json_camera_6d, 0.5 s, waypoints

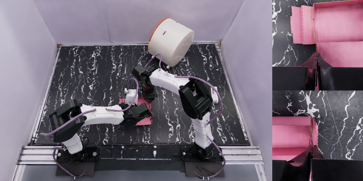R 73 54 1034, 6 36 93, 100 -9 -3, 1. L -42 113 993, -9 -29 95, 99 3 10, 1. Camera 966, -1 -51 -86
{"right": {"position": [0.073, 0.054, 1.034], "rotation": [-0.070, -0.927, 0.367, 0.996, -0.085, -0.026], "gripper": 0.001}, "left": {"position": [-0.042, 0.113, 0.993], "rotation": [0.057, -0.957, -0.283, 0.994, 0.030, 0.101], "gripper": 0.001}}

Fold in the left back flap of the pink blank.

{"right": {"position": [0.073, 0.051, 1.035], "rotation": [-0.062, -0.927, 0.369, 0.997, -0.078, -0.027], "gripper": 0.000}, "left": {"position": [-0.041, 0.115, 0.992], "rotation": [0.057, -0.960, -0.274, 0.995, 0.033, 0.090], "gripper": 0.000}}
